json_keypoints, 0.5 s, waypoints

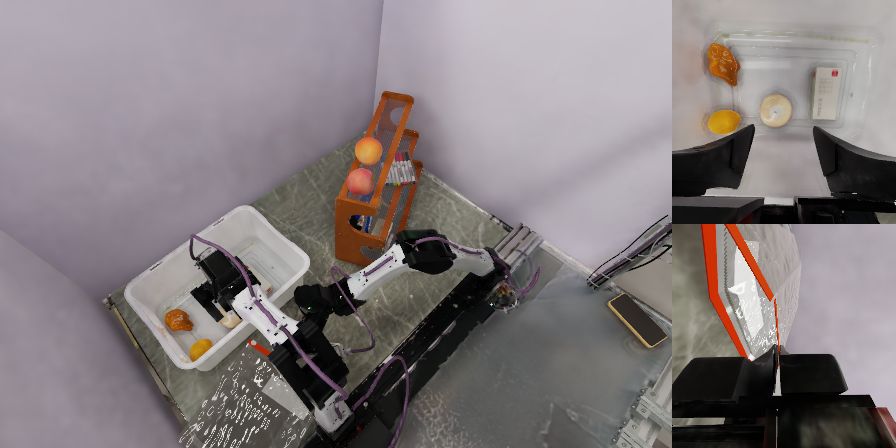R 210 312 71, -38 88 -28, -10 26 96, 2. L 425 314 124, 61 4 -79, 8 -100 1, 90. Camera -76 389 1049, 43 -39 -81, -68 -74 0
{"right": {"points": [255.0, 206.7, 104.9, 210.6, 309.6, 60.7, 208.5, 315.3, 81.4]}, "left": {"points": [352.3, 309.1, 218.8, 429.9, 259.3, 124.3, 420.6, 369.0, 123.0]}}

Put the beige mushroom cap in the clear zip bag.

{"right": {"points": [255.0, 206.7, 105.0, 210.5, 309.8, 61.4, 208.6, 315.1, 80.6]}, "left": {"points": [348.7, 321.0, 194.3, 423.0, 274.5, 95.4, 409.9, 384.3, 95.7]}}
